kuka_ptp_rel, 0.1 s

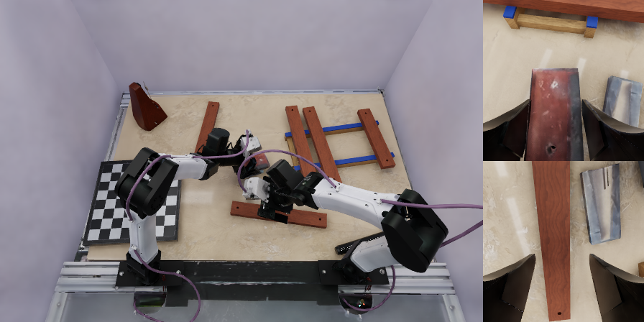R joints 46 81 45 -27 -10 -33, 197 -82 66, 17 44 -88, 98 -17 11, 73. L joints -32 114 59 22 34 23, 369 -19 58, 29 -84 -45, -95 -31 -4, 62. Camera -159 -1 963, 51 2 -86, 0 -100 -3

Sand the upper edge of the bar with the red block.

R: PTP_REL {A1 -0.07, A2 2.14, A3 0.14, A4 0.08, A5 -0.10, A6 -0.32}
L: PTP_REL {A1 0.07, A2 0.67, A3 0.05, A4 -0.04, A5 0.37, A6 0.08}
L: GRIP(21.8)
